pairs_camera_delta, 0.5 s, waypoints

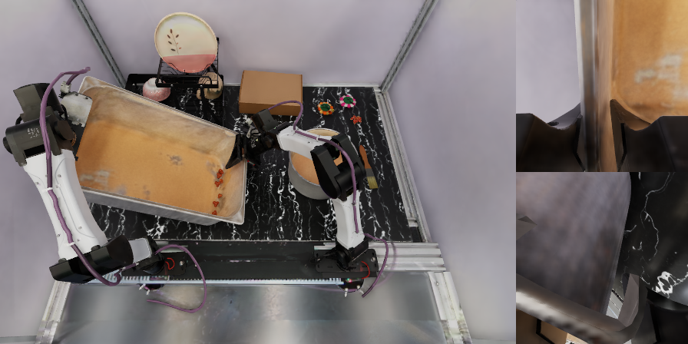R -84 -15 981, -78 36 52, 63 37 68, 49. L -491 -49 697, -51 -6 86, 82 27 50, 21. Camera 937, 0 -48 -88

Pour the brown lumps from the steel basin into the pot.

R: position x=+0 y=+8 z=+1 rotation rx=-1.6 ry=-0.7 rz=+0.5 grip=-44 | L: position x=-2 y=+1 z=-2 rotation rx=-0.7 ry=-0.7 rz=+0.5 grip=-21
